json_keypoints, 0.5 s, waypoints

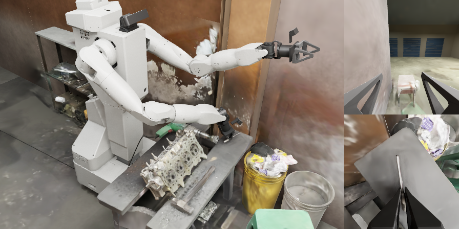R 631 259 25, 26 30 -92, 81 -59 3, 10. L 995 178 716, 98 -5 21, -5 -100 0, 89. Camera 1230 -1278 1305, -46 68 -56, 83 56 0
{"right": {"points": [599.9, 222.5, 135.5, 618.6, 267.5, 24.8, 642.6, 249.9, 25.7]}, "left": {"points": [877.7, 184.4, 691.0, 992.1, 123.9, 716.1, 997.7, 232.9, 716.1]}}

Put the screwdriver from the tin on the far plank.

{"right": {"points": [602.7, 228.6, 131.1, 615.6, 278.4, 20.1, 653.7, 250.6, 22.2]}, "left": {"points": [877.6, 184.5, 691.0, 992.0, 123.9, 715.9, 997.7, 232.9, 716.0]}}
